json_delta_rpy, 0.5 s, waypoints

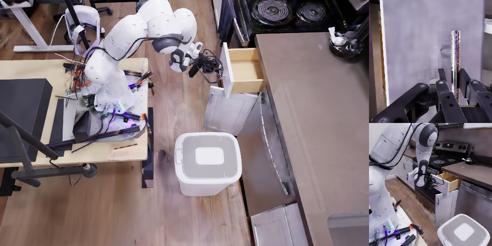R 570 152 -118, 88 -21 -43, -44 1 -90, 22. Camera 279 -743 989, 5 45 -89, 100 -7 2

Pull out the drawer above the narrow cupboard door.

{"arm": {"position": {"x": -34.3, "y": 12.3, "z": 15.0}, "rotation": {"roll": -0.1, "pitch": 0.4, "yaw": 0.9}, "grip": 1.00}}
